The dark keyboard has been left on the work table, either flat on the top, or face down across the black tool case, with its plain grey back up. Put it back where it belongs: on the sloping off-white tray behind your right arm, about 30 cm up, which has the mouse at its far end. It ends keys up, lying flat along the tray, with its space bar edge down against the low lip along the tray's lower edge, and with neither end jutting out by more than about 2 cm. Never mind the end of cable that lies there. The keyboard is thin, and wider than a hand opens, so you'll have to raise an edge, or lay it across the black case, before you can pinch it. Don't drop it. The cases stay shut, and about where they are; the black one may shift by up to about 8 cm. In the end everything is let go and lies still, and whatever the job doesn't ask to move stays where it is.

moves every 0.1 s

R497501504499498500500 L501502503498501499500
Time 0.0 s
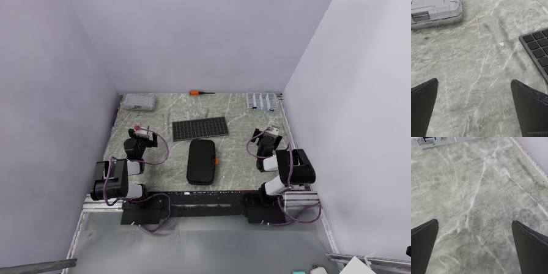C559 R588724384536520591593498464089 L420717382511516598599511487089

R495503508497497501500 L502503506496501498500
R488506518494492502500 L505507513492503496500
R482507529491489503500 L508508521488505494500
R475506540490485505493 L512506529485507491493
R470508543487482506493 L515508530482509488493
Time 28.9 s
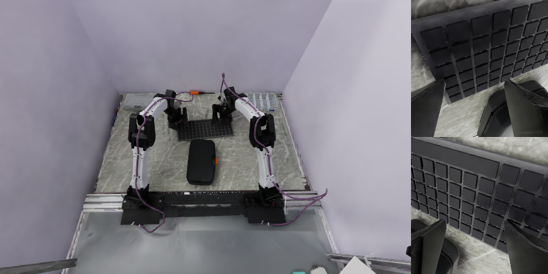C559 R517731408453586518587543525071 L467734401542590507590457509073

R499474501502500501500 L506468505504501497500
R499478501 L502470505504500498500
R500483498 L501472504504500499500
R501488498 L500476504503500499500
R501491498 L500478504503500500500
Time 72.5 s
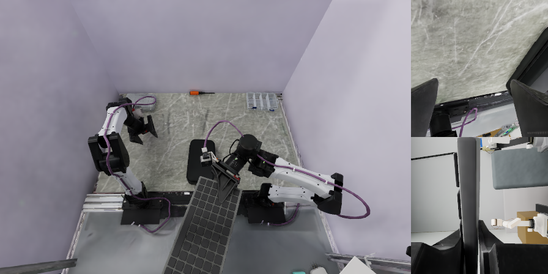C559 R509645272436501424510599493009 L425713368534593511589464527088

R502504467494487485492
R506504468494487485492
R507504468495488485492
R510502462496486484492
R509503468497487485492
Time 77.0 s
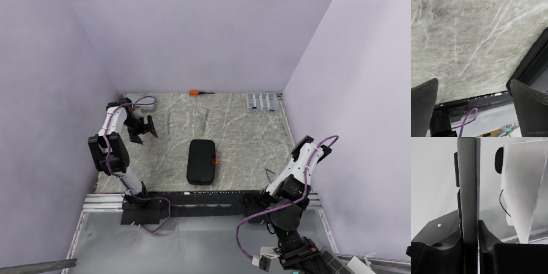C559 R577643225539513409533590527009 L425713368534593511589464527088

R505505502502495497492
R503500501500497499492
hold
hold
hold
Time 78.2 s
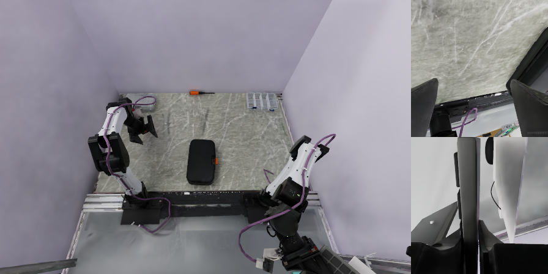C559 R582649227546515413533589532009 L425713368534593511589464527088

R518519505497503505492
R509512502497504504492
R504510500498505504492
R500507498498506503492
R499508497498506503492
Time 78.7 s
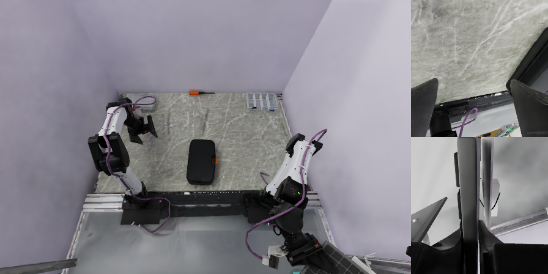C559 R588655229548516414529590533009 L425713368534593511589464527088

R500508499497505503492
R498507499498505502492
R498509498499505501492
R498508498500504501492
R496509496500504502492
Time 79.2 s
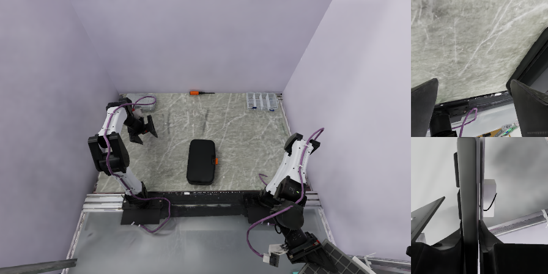C559 R589657230546514413530591530009 L425713368534593511589464527088

R495511495500504502492
R495511495501504502492
R494511494501504502492
R493510494501504503492
R493510494501504503492
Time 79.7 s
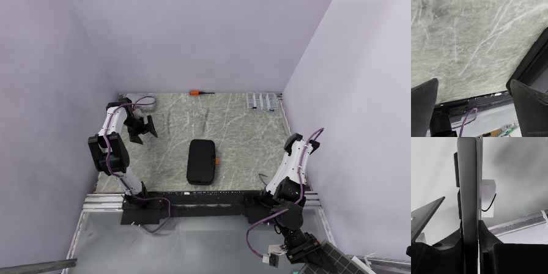C559 R589658230547513413530591530009 L425713368534593511589464527088

R494510494501504503492
R494509495501504503492
R494509495501504503492
R494509495501504503492
R494509495501504503492
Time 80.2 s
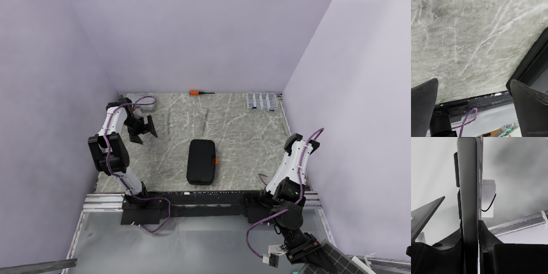C559 R589658229547513413530591529009 L425713368534593511589464527088

R495508496501503503492
R495508496501503502492
R496507497501503502508
R497507497502503502500
R498506498502502501514
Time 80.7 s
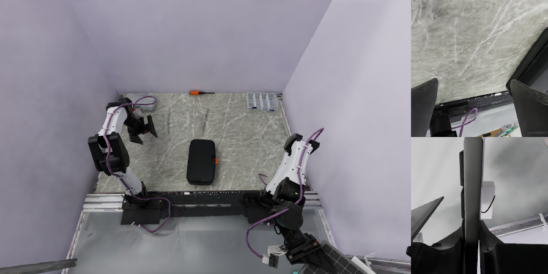C559 R589658229545513412527592527011 L425713368534593511589464527088

R500503500502501499512
R499502503503500497524
R500498507504499494515
R493497515505500494515
R487497520506502494505
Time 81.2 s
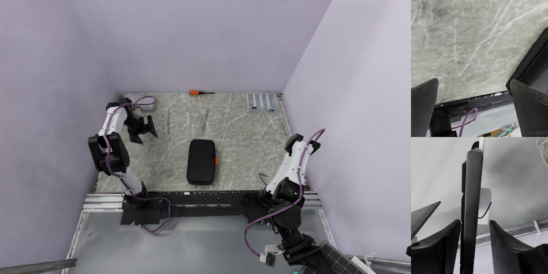C559 R585661229540515410525593526037 L425713368534593511589464527088

R487496523505501494500
R495492524504498494500
R502488523503495494500
R505486521502495494500
R505486519502495494500
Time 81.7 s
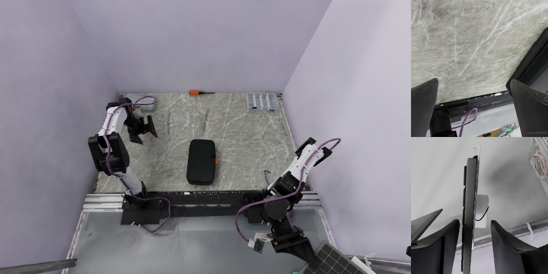C559 R578662234533518407524593527039 L425713368534593511589464527088

R506488516502495493500
R506487515502495493500
R506487514501495492500
R505486514501496492500
R507486512500496492500
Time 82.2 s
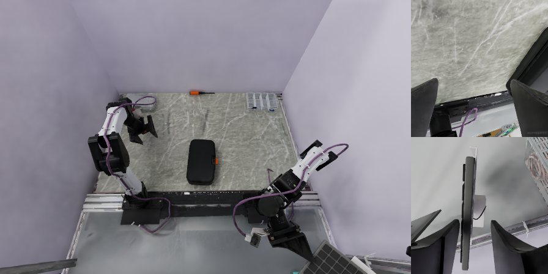C559 R576662237531520407523593528039 L425713368534593511589464527088

R509485510500495491500
R511485508500494491500
R511484507500495491500
R510483506500495491500
R509483506499496491500
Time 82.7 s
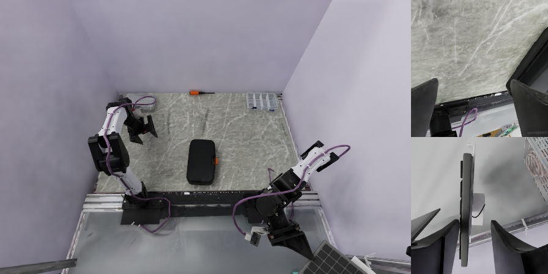C559 R576663238532521408523593529039 L425713368534593511589464527088

R508485505499496492500
R506490504500497493500
R504495502501498494500
R502497501501499496500
hold
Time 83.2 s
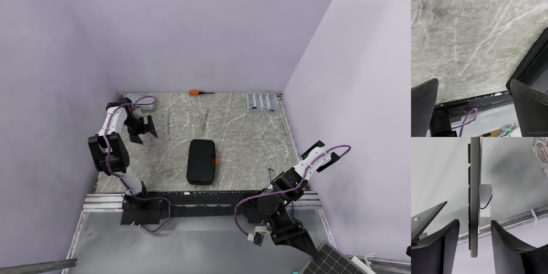C559 R578658239537518409529591529039 L425713368534593511589464527088

hold
hold
hold
R499501499499501501496
R500501499
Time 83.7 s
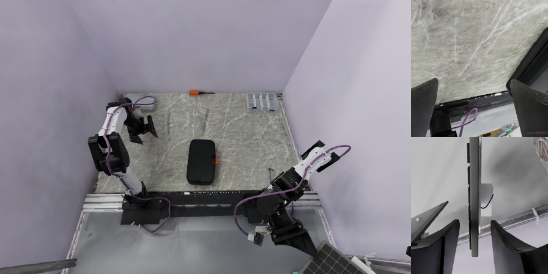C559 R578658239537518409530591530037 L425713368534593511589464527088

R501501499499501501482
R502503499500500502485
R501505498500500501476
R499506498501501501486
R499506497501501501483
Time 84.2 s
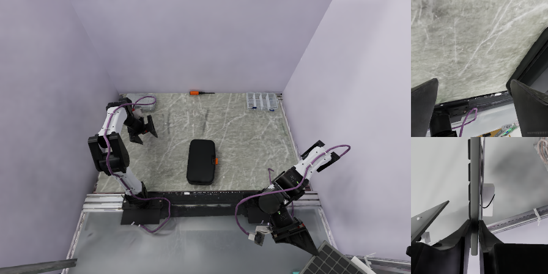C559 R579657239536517408530591529009 L425713368534593511589464527088

R500506498501501501491
R501506496501501501492
R502506494501502501492
R506505489501503502492
R509505484501504502492
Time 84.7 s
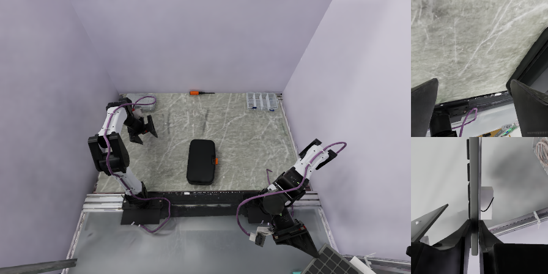C559 R579658238535518408530591530009 L425713368534593511589464527088

R512507478502504502492
R513508474502505502492
R513510472502504502492
R512511470502505501492
R509512472502505501492
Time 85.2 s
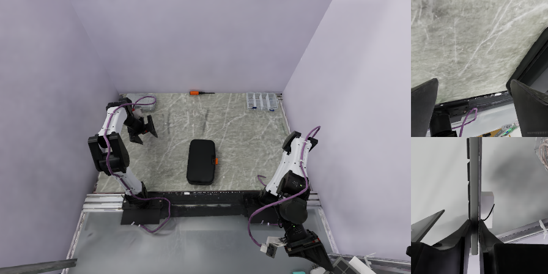C559 R588659230534520408529591530009 L425713368534593511589464527088

R507513473502504501492
R502513479502504502492
R498512485502504502492
R497512489502503502514
R497512489502503502505
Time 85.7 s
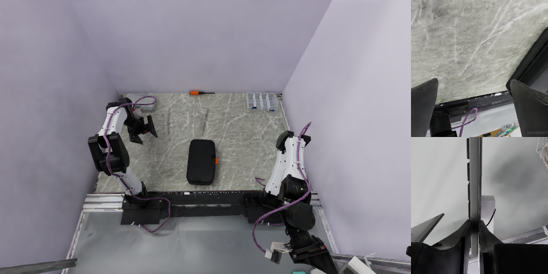C559 R590658226533519407530591529013 L425713368534593511589464527088

R497512489502503502500
R499515490504502501500
R498514490503502501500
R498513490503502501500
R498513490503501501500
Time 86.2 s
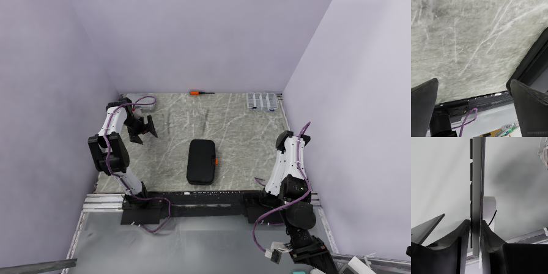C559 R589658226532519407529591529014 L425713368534593511589464527088

R498513490503501501516
R498513490503501501516
R498513491503501501528
R499517492505499500518
R495518498505498499527
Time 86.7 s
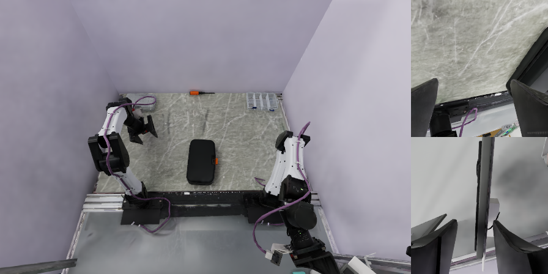C559 R589658224531518407529592527046 L425713368534593511589464527088

R489514505504498500515
R482507514501498500524
R480504517500497501514
R485503518500495502510
R491502515499493502513
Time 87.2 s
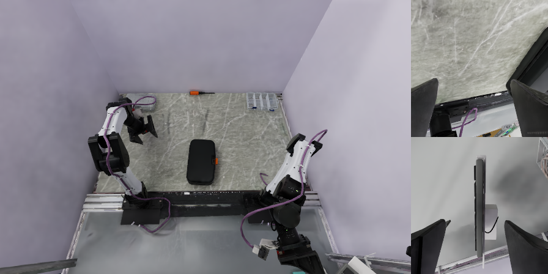C559 R580661227529520406532590529073 L425713368534593511589464527088

R496499512499492502512
R497496509498493502509
R496496507499494502500
R495494506498496503500
R498493506498496503500
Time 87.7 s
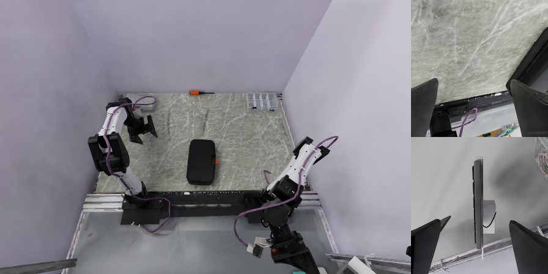C559 R577661229533519408532590530083 L425713368534593511589464527088

R498493505498497503505
R497493505498497503505
R496493504498498503500
R497494503498498503500
R500495503498498503500
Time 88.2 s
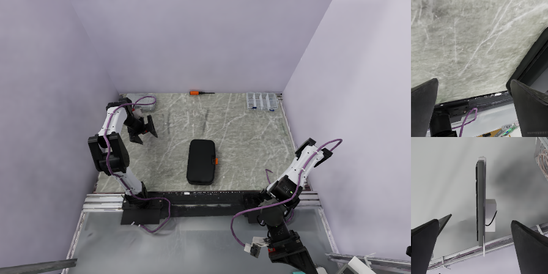C559 R575661230534519408532590530088 L425713368534593511589464527088

R502495503499498503500
R501495503499498503500
R501495502499499503500
R500496502
hold
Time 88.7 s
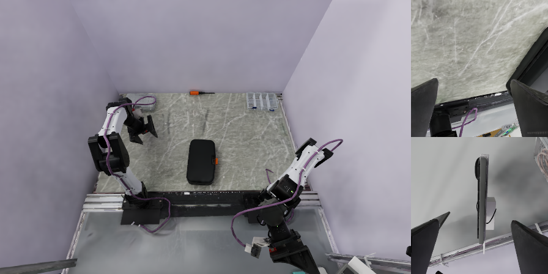C559 R575660231535519408529591529088 L425713368534593511589464527088

hold
hold
hold
hold
hold
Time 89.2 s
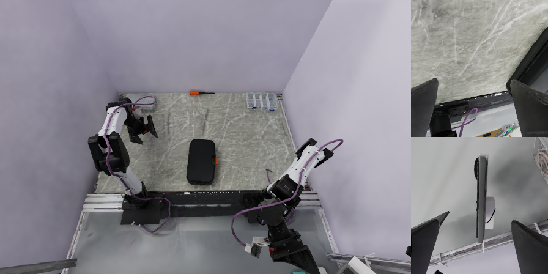C559 R575660231535519408529591530088 L425713368534593511589464527088

hold
hold
hold
hold
hold
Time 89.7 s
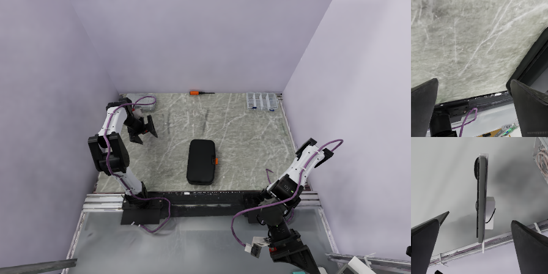C559 R575660231535519408529591530088 L425713368534593511589464527088

hold
hold
hold
hold
hold
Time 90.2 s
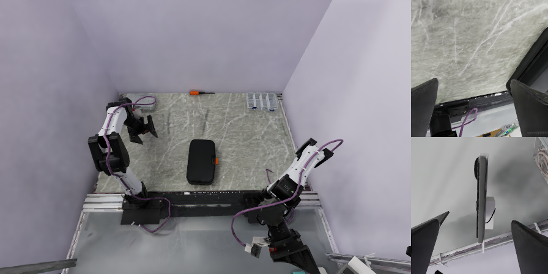C559 R575660231535519408529591530088 L425713368534593511589464527088

done
